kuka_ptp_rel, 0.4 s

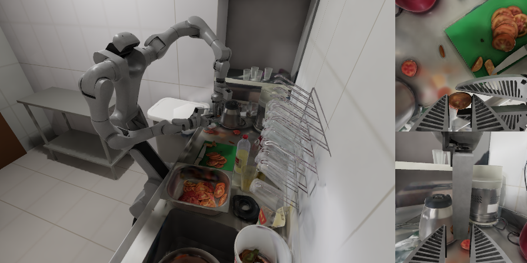R joints -79 -3 -48 -103 -8 -14 13, 381 333 206, 49 85 -18, 87 -50 3, 41. L joints -69 59 156 -112 -113 62 7, 388 339 223, -1 0 -100, -53 -85 0, 39. Camera 656 -802 878, -28 77 -56, 94 34 0

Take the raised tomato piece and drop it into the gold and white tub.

R: PTP_REL {A1 0.51, A2 0.36, A3 -0.26, A4 0.64, A5 -0.28, A6 -0.08, A7 -0.14}
R: GRIP(25.9)
L: PTP_REL {A1 -0.01, A2 0.00, A3 0.05, A4 0.01, A5 0.00, A6 0.01, A7 -0.02}
L: GRIP(37.4)
